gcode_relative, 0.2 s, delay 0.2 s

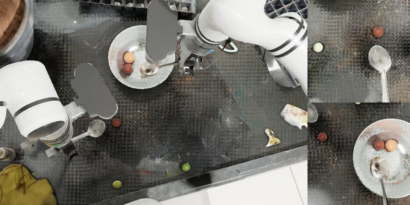R 359 -165 125, 8 12 -99, 96 -27 4, 10. L 254 107 99, -2 10 -99, -95 -30 -1, 13. Camera 144 -33 873, 19 -7 -98, -25 -97 2

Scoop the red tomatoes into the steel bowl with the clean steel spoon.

T1 G91 G1 X0.1 Y-0.4 Z-0.2 A0.2 B0.1 C0.0 S0.0
T2 G91 G1 X0.0 Y0.0 Z0.0 A0.0 B0.0 C0.0 S0.0
